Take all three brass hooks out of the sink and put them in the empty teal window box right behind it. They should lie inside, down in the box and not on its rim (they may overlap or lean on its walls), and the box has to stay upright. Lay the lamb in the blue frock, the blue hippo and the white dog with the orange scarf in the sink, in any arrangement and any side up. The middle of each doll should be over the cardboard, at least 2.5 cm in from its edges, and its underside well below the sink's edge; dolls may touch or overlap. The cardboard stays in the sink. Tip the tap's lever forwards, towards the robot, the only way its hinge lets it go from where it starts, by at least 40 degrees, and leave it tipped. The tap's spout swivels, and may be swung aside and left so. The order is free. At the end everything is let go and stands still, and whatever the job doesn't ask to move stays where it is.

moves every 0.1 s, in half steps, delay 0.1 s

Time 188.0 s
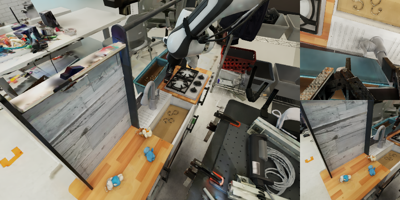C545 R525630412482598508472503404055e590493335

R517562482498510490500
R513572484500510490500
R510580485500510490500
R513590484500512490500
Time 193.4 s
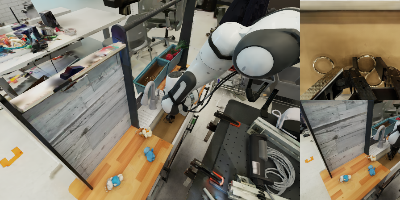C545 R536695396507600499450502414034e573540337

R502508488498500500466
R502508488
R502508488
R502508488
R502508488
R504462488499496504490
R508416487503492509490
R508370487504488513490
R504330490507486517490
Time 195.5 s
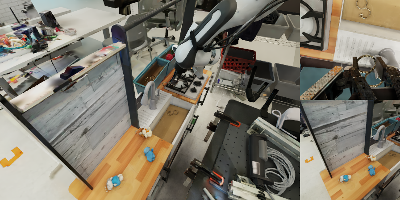C545 R532635420474596514470505405034e597498343

R444378584522476516490
R430408574517482511490
R419434564511484506490
R428456547508486503490
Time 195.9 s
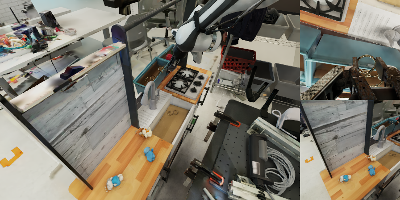C545 R524622431466592519475510404034e600497344

R422480548506490501490
R419494550506492499490
R434498544506494499490
R452514537507496497490
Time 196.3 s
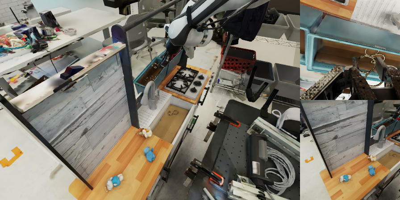C545 R515621436464592518478510403034e597502345

R469524530507496497490
R480520523507496497490
R487516520507498497490
R487510518507498497490
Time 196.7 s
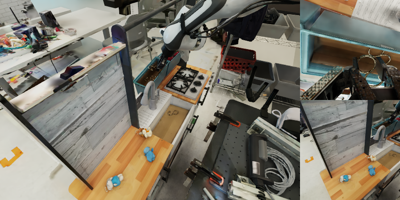C545 R513628437465592517478509403034e594508347

R487504518509496497490
R487496518508496499490
R487494516508496499490
R487494516510496500490
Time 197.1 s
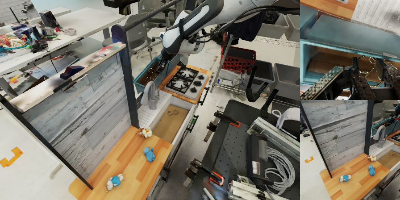C545 R513632437465592516478509403034e594512348

R487494516510496500490
R485494518510496500490
R485494518510496500490
R485488518510496500490
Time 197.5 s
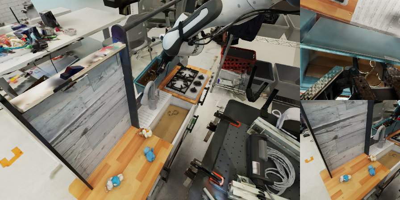C545 R513634437465592516478508403034e594513348

R485484518510496500490
R485480518510496500490
R485478516510496500490
R485476516510496500490
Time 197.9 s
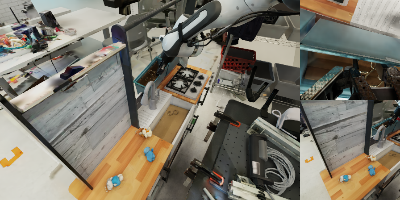C545 R513635437465592516478508403034e593514349

R485476516510496500490
R488478512510496500490
R493486507506498499490
R499492504
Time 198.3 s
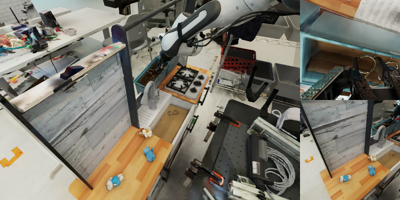C545 R511633439464592519480513403034e593514348

R504496501
R506496501
R504496499
R503496496
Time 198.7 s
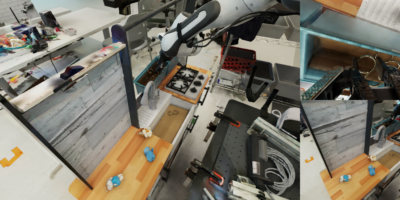C545 R511632440465592520480513403034e592514348

R503496496
R503496496
R503498496
R503498494
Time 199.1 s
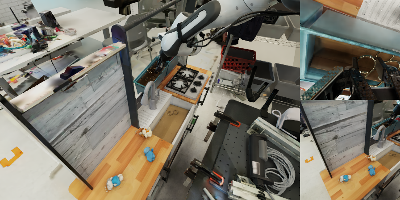C545 R511632440465591520480513403034e593514348

R503500494
R503500494
R503500494
R503500496
hold
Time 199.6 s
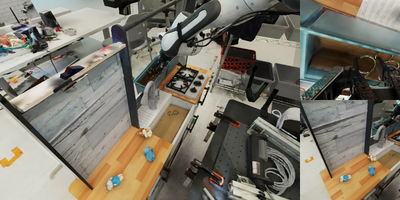C545 R511632439465592520480513403034e593514348

hold
hold
hold
R500494500500500500520
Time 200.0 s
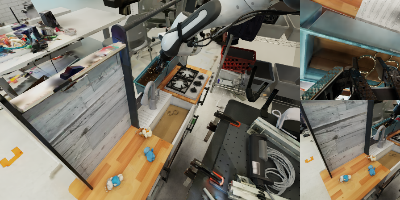C545 R511632439465592520480513403034e593513348

R502488500500500500520
R513460492500502500520
R523434483500504498513
R546438465501510492505
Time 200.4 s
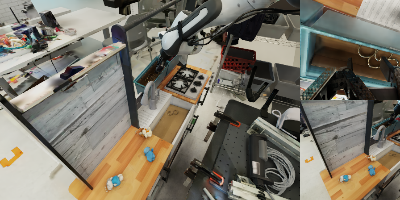C545 R512628439466592520479514403055e593510346

R565454449502516488500
R575474437504520484500
R574504429505522483500
R568524426507522483500
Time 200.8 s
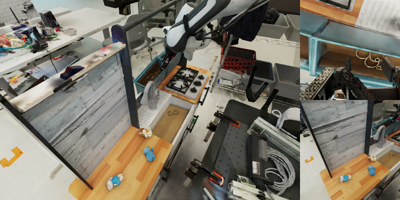C545 R522623433474594524471516406055e592499341

R564536429507522483500
R555550434508520485500
R546558440508520485500
R539564445510518487500
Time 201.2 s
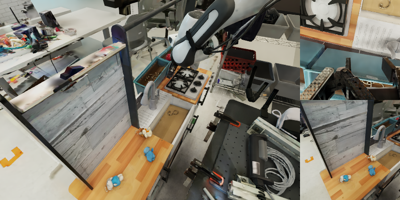C545 R532630423486595529462522410055e586495333

R532570450510516487500
R527580456510514487500
R524586461512514488500
R521594469512512490500
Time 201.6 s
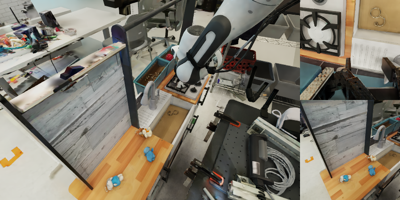C545 R538639414496594533455528415055e577497327

R516598472511512492500
R514596478511510492500
R508600485511508494500
R503606492511506494500
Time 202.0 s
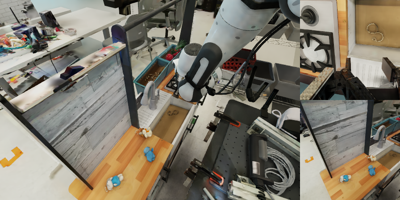C545 R543651408504593536451533419055e569506322

R496600499509504495500
R489604508509504497500
R481604515509502497500
R479600517508500499500
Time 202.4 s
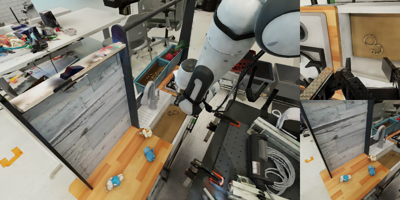C545 R546663406508592538449536422055e563516320

R477578517506498499500
R477570515
R477562515506498501500
R480558513
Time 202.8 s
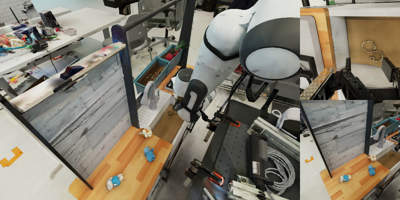C545 R545671407509592539449538423055e561524320

R480556511
R480554509
R481550507504500501500
R483548507
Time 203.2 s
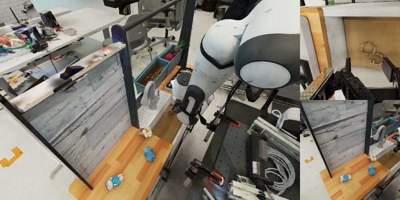C545 R545676407510591540449539424055e560529320

R483546505
R483546503
R483542503
R485536504
